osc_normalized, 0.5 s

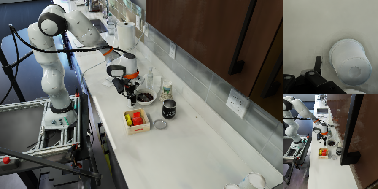R 430 -30 37, 0 0 -100, -16 99 0, 74. Camera 260 -1049 925, 18 76 -63, 97 -23 0

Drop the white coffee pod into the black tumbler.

[0.008, 0.002, -0.010, 0.000, 0.003, 0.005, 0.23]
